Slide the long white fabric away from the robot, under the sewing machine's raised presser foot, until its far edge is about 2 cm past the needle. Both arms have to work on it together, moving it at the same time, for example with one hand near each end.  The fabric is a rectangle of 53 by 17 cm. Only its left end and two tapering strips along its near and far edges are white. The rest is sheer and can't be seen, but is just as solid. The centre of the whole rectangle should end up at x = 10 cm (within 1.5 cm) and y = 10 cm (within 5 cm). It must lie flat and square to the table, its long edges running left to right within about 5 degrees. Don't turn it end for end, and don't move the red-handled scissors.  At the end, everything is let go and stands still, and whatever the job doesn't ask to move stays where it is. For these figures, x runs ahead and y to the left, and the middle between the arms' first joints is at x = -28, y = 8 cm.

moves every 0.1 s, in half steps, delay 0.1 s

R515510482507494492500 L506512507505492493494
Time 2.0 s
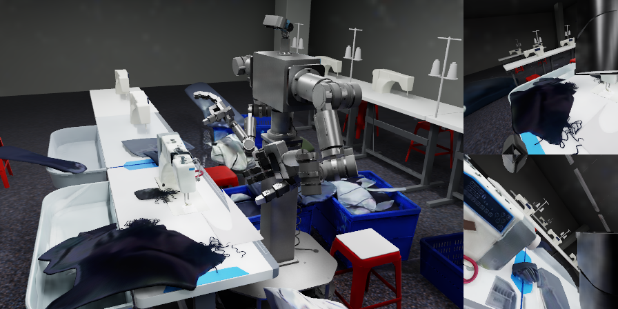C520 R459645798412533467535498406162e529644825 L516649583414539467455473585168e578637584

R533524469514490484500 L514526514510482489494
R548536450519482477500 L519540524516474485500
R560546435526476471500 L523552530521468478500e553532547
R563550434528476470500 L525554530521466478500e563530549
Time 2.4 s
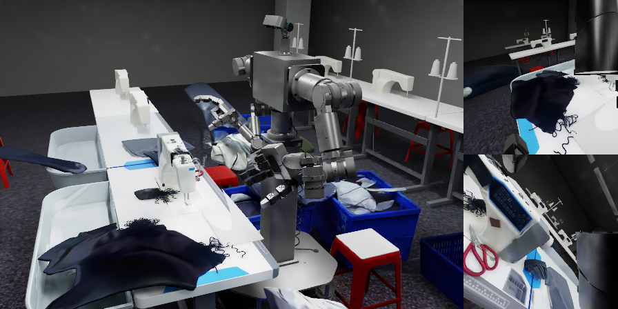C520 R467651789421548462545503411162e532643826 L519656586424551458440471575164e580641591

R560550435527476472500e541488511 L531556533522468476500
R558552436526476471500e537488509 L529556532523466477500
R554556439526478469500 L528556529521466478500
R552558438528476470500 L527556531522466476500e541514562
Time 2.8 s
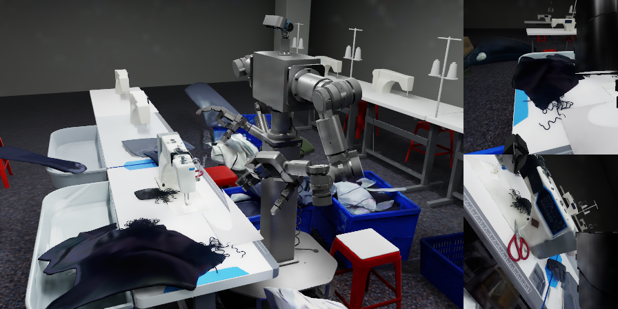C520 R479662773442572461562508422162e539641828 L524667592446569452419473552164e590647603

R552558440528476470500 L527554531522466476500e542508560
R549560441526476469500 L529556532522468476500
R547562441526478469500 L527558531521466478500
R545564442526478471500 L528558529521464478500
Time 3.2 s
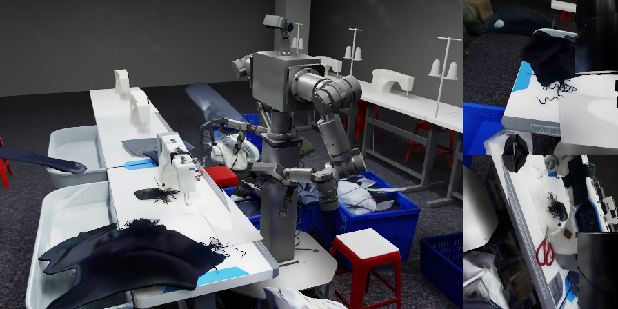C520 R490675758468590470578506437162e541640828 L529679599473584454405483525164e596649616

R542566443526476471500 L529556530523464477500e530494558
R540570444526476469500 L529556532523466477500e529492553
R538570444526478469500 L528560534522468476500
R535572445527478472500 L527560531522466476500
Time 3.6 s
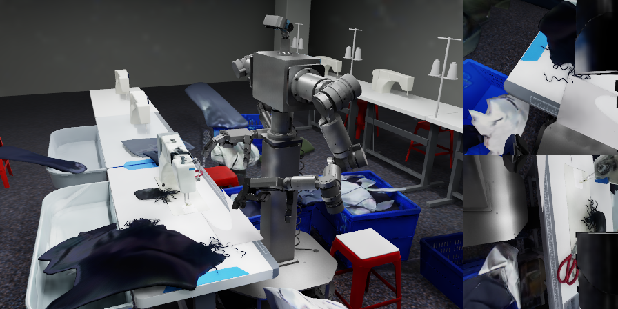C520 R500690744495599485588497453162e542640826 L534692604499593464400499498164e600648629

R534574447526476471500 L527558531522464476500
R527564455522480474500 L524550528520470480500
R520556463518484479500 L521542523517476483500e516490527
R513542475514488484500 L517530517511482487500e522492516
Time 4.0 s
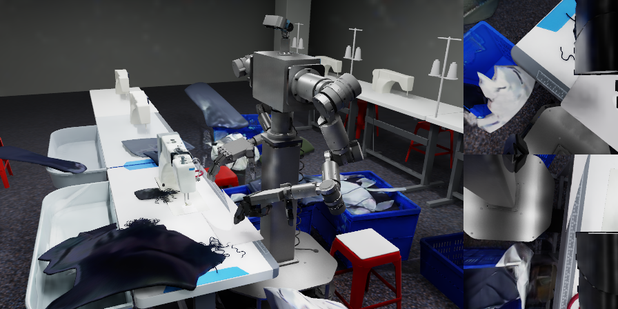C520 R507704731517598504594485468162e541641819 L538704610522596481405517476164e600646639

R509530488510494489500 L514522514507488492500
R505518498506498496500 L508510507503492497500
R501508504 L506502502
R499506508 L506500500
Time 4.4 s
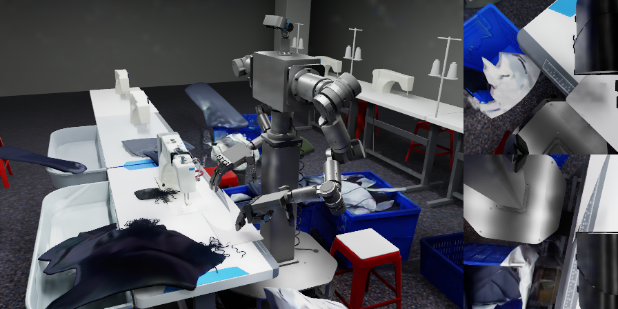C520 R509709727523597510594480472162e540642815 L540708613528595488408523469164e602645642

R501506509 L504500499
R501506509
R501506509 L504500501
R501502504
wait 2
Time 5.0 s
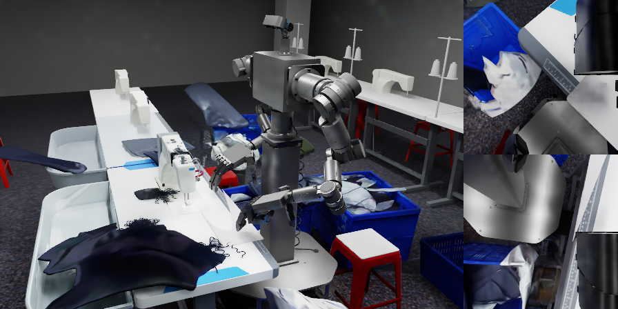C520 R508709728523597511594481472162e539642815 L540708613528595488408523469164e602645642

hold
R495522507 L496520505503500499500
R491542512 L492540510
R492542510 L495538507
R497534503 L499532502
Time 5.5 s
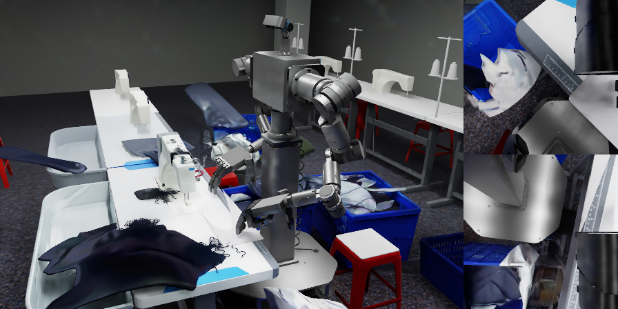C520 R507715730523597511594481471162e538642815 L540713614529595489408524469164e601645642

R498526506 L501526496
R497520509 L503522492
R491512512 L496512499
R487504517 L489504507
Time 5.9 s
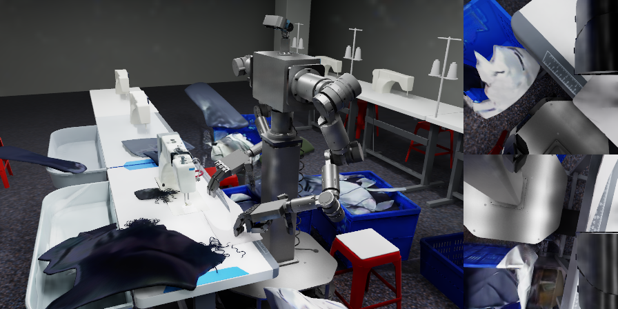C520 R506719730523597509594481472162e536643814 L539718613528596490408524469164e599646640

R480502525 L480500514
R472502530 L473500522
R468500529 L470500523
R469500527 L468500522500502500500e498498506
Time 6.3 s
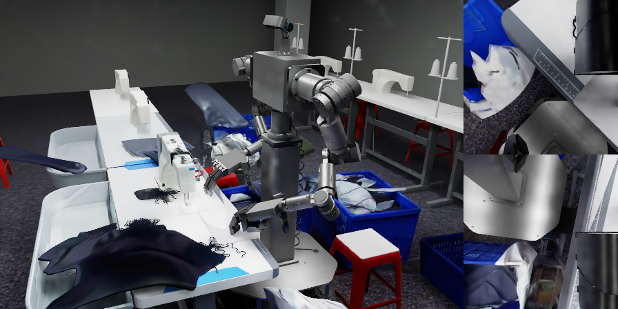C520 R502719734523597509594481472162e534643819 L534718617528595490408524469164e597645642

R470502525 L467500520e499498502
R468502524 L468500518
R467500520 L468500518
R466502517 L466500517
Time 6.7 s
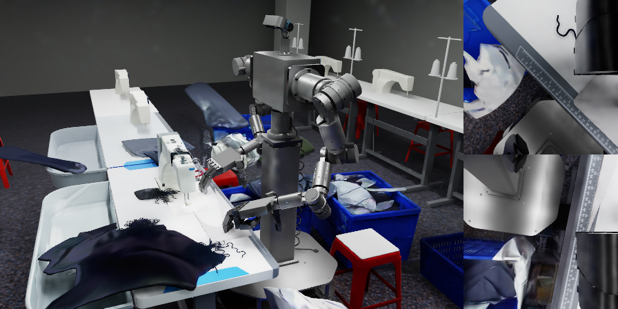C520 R495719739523597510594481472162e530643824 L527718621528595489408524470164e596644643

R469502516 L468500512
R472500513 L471500509e498502493
R479500510 L478500507e505502491
R485500507 L487500506
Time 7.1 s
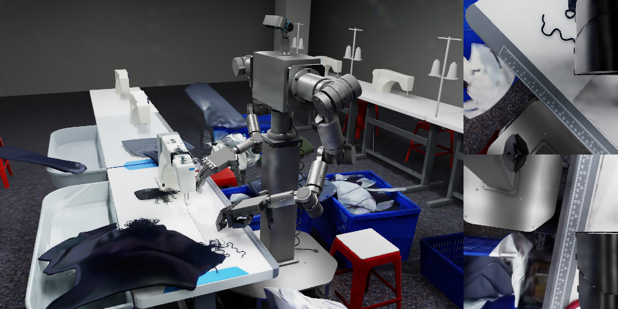C520 R489719742523597510594481472162e527643827 L521718623528595489408524469164e593644644

R492502504 L495500502
hold
hold
hold
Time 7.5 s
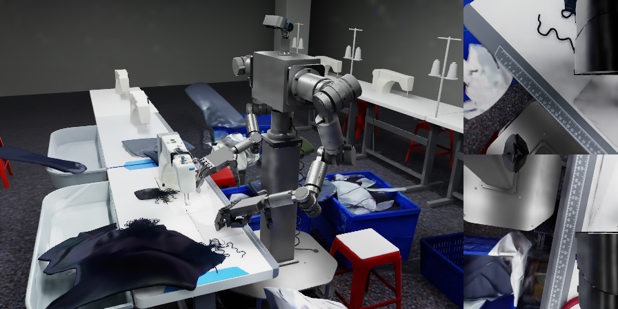C520 R488719742523597510594481472162e527643828 L520718624528595489408524470164e593644644

R500482500 L500482500
R499464502 L498464499
R507446505 L505446498
R511432504 L513432498
R526432510 L532432495e548496496
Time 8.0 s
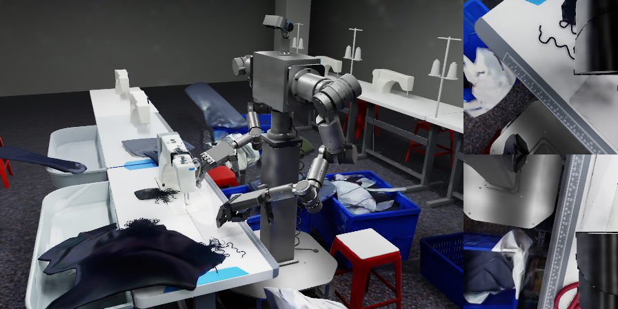C520 R488711744522597512594482472162e529642832 L521709623529595489408524469164e596644645

R540432513 L548434492e560496492
R555442518 L565444492
R565450522 L574452489
R556466521 L567466491
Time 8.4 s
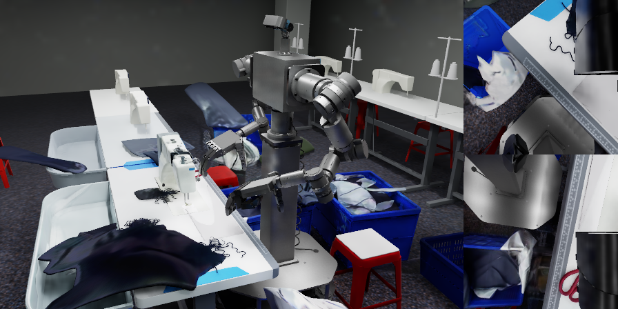C520 R497697747523597511594481471162e536639837 L532695622528595489408524469164e607642645

R547478517 L554478492
R524488509 L529490496
R508500503 L507500498
hold
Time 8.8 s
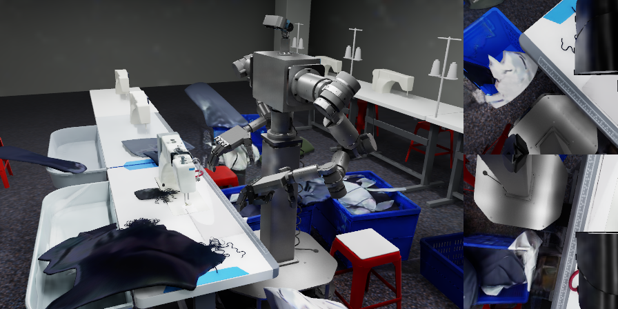C520 R506693750523597511594481472162e541636840 L541691620529595489408524469164e614640645

hold
hold
hold
hold
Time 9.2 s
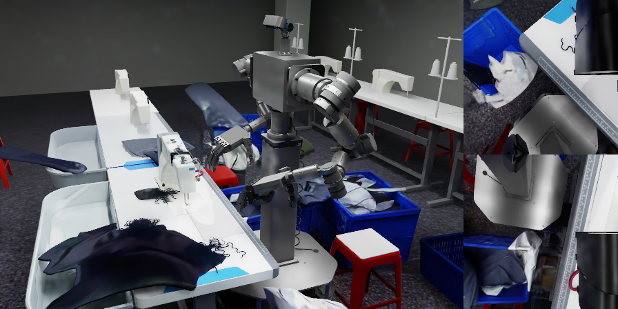C520 R506693750523597511594481472162e541636840 L541691620529595489408524469164e614640645

hold
hold
hold
hold
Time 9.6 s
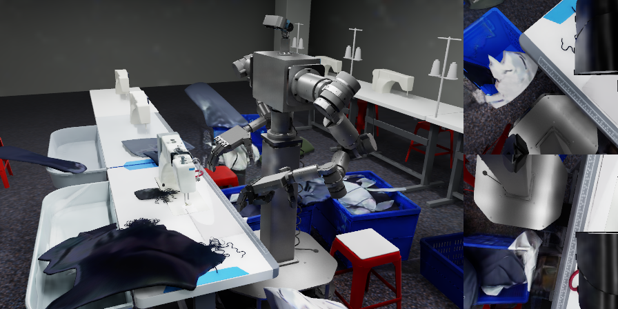C520 R506693750523597511594481472162e541636840 L541691620529595489408524469164e614640645

hold
hold
hold
hold
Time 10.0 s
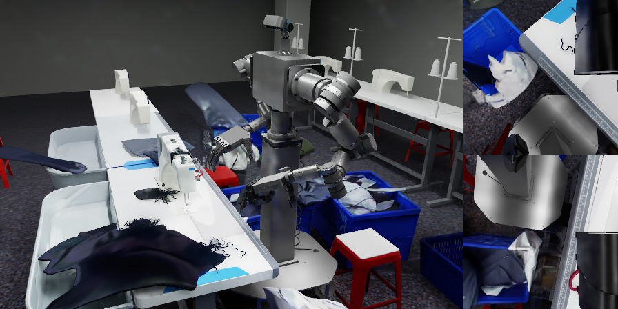C520 R506693750523597511594481472162e541636840 L541691620529595489408524469164e614640645

done
